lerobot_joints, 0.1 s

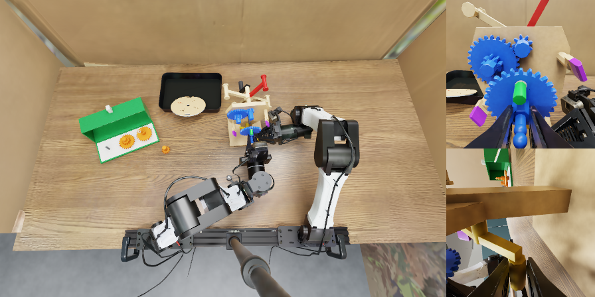R joints -2 134 84 -64 -76 -24, 368 -95 64, -7 97 -23, 1 -23 -97, 14. L joints -65 117 48 72 -69 3, 323 -60 161, 100 8 1, 8 -100 -2, 16. Camera 33 34 893, 33 1 -94, -1 -100 -1
{"right_j1.pos": -1.5, "right_j2.pos": 134.1, "right_j3.pos": 84.0, "right_j4.pos": -63.6, "right_j5.pos": -76.2, "right_j6.pos": -23.7, "right_grip.pos": 16, "left_j1.pos": -64.5, "left_j2.pos": 117.4, "left_j3.pos": 48.0, "left_j4.pos": 71.9, "left_j5.pos": -69.1, "left_j6.pos": 2.8, "left_grip.pos": 18}

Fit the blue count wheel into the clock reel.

{"right_j1.pos": -1.5, "right_j2.pos": 134.1, "right_j3.pos": 84.0, "right_j4.pos": -63.6, "right_j5.pos": -76.2, "right_j6.pos": -23.7, "right_grip.pos": 0, "left_j1.pos": -63.5, "left_j2.pos": 117.6, "left_j3.pos": 48.6, "left_j4.pos": 71.3, "left_j5.pos": -67.6, "left_j6.pos": 2.2, "left_grip.pos": 1}
